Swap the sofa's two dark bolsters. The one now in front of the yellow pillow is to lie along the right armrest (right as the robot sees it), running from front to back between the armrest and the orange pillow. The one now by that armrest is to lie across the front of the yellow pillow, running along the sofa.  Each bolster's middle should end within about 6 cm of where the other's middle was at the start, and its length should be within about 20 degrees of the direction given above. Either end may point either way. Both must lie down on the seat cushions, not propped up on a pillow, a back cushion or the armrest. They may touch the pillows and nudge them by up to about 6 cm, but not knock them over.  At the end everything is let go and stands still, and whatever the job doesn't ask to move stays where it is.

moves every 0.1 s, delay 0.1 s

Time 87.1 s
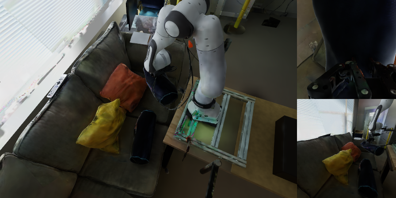C556 R522746467511599502407511464026e539585411

R514502544501486501490
R513500537501489501490
R512501538501487501490
R511502539501485501490
R511503543501482501490
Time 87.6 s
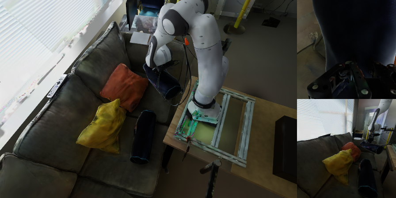C556 R525748481511599504414511451026e540589419

R509501534501487501490
R509502536501485501490
R507502539501481501490
R505501535501482501490
R506502541501479501490
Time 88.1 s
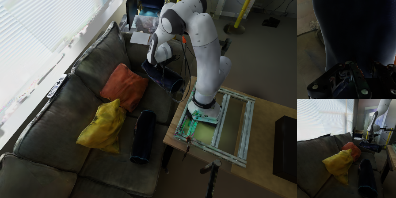C556 R528751495510599506425511435026e541594428

R506504544501477501490
R504502535501481501490
R503504537501481501490
R501506539501478501490
R499505533501481501490
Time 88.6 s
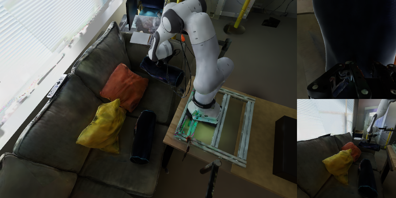C556 R528755508508599509443511419026e543600436

R496510535501482501490
R493514536501482500490
R490517537501481500490
R486524534501484501490
R484530530501486501490
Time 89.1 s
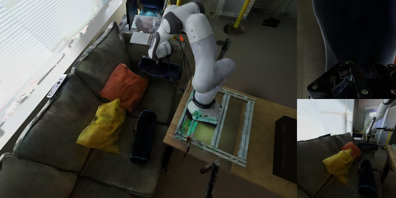C556 R525762520506599510461512409026e544609444

R483534526501488501490
R487526520501491500490
R490529516500493501490
R493529513500495501490
R496528511500495501490
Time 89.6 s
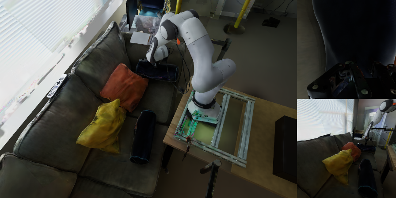C556 R520776524504599510469511405026e542622451

R498526510501496501490
R499517510501496501490
R498513508501496501490
R500512509502496501490
R502512509502496501490
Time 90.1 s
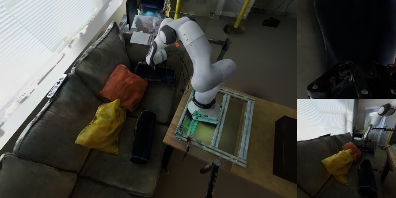C556 R518784524504600508470509405026e542630453

R503511509502497500490
R505511509502497500490
R505513509502497500490
R506515508502497500490
R506517508502497500490
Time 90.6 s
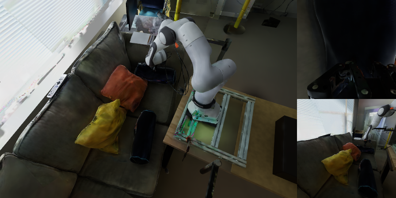C556 R517786525504600508471509405026e542632454

R507516507502498500490
R509514507
R510513507
R510512506
R511512506
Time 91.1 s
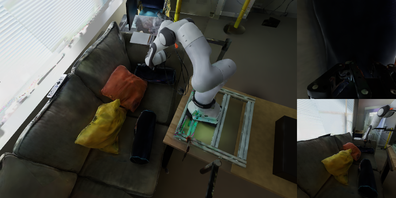C556 R516787525503600508472509405026e541633454

R511511506
R511511506
R511511505
R511510505
R512510505502498500540
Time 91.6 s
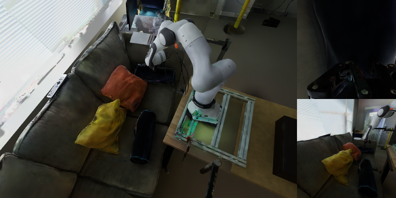C556 R516787525503600508472509405026e542634454

R512510505502498500540
R512510505502498500540
R511509505502498500540
R509508502501498500540
R508507498501498500538
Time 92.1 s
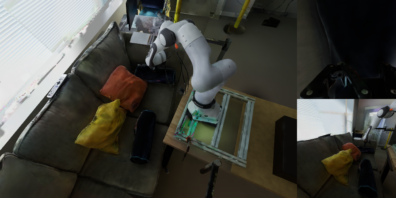C556 R517789528503599510472510405060e542635455

R506505496500498499530
R504504495500499499521
R502501496500499500512
R501498498
R500496499
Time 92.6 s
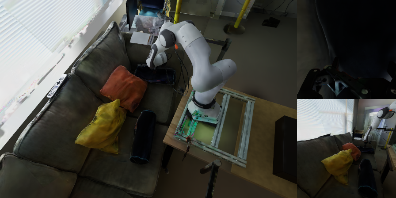C556 R519791527503600509473510404090e543637455

R500496499
R500496499
R500496499
R500496499
R500496499
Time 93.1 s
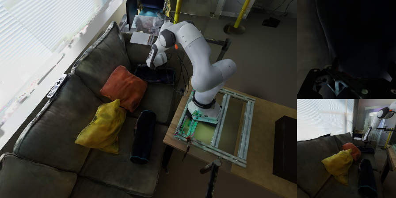C556 R519791527503599510473510404090e543637455

R500496499
R500496499
R500496499
R500487499499500500500
R499478500498500500500
R499458499495500501500
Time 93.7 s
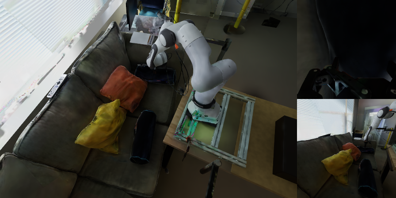C556 R519789527503599510473511404090e543633455

R500442497493500501500
R503430491491500502500
R505424484491501502500
R509425473492501502500
R512429464493500502500
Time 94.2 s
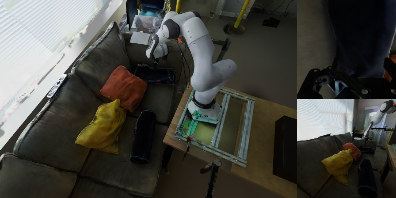C556 R519768527501600505473505404090e547618451

R513440460494500501500
R513450460496500501500
R509467470497500500500
R505481481
R502491491
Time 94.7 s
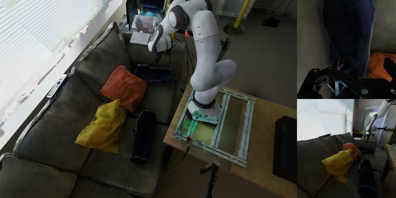C556 R523751516501600501473501404090e552601443

R500497497
R499498500
R498498502
R498498503
R498498503
R499498503
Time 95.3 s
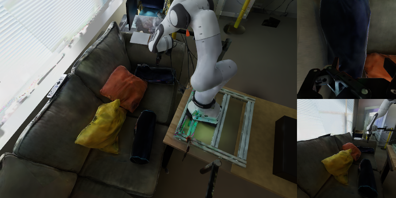C556 R523750514501600500473501404090e553599442

R499498503
R500499503
R500500502
hold
hold
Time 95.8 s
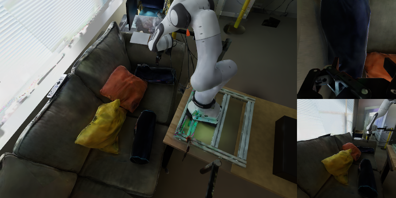C556 R523750515500600500473500404090e553599442

hold
hold
hold
hold
hold
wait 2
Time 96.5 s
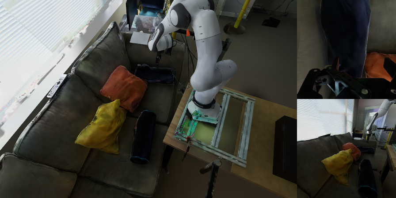C556 R523750515501600500473500404090e553599442

hold
hold
hold
hold
hold
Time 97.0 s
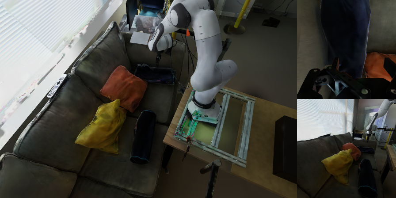C556 R523750515501600500473500404090e553599442

hold
hold
hold
hold
hold
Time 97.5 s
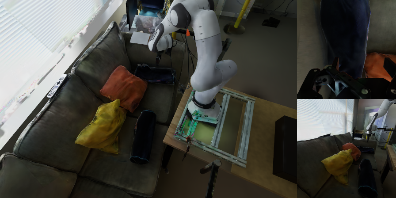C556 R523750515501600500473500404090e553599442

done
